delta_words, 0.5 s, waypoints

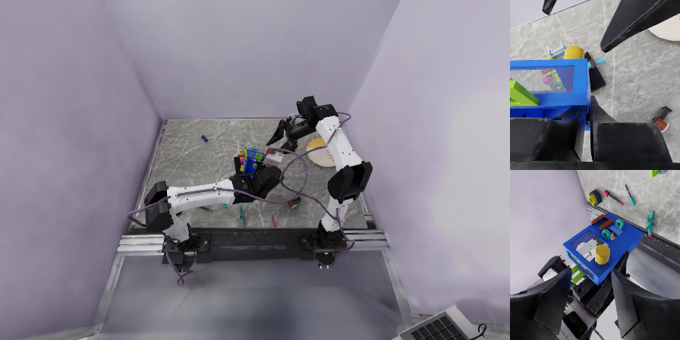R 83 630 499, -81 58 -4, 57 78 -27, 54. L 56 694 443, 22 35 91, 95 15 -29, 6. Camera 937, 1 85 53, 100 -2 0

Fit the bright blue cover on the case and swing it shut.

R away 1 tipaway 0 close 1 L up 17 away 1 tipaway 2 ccw 1 tipright 2 close 6
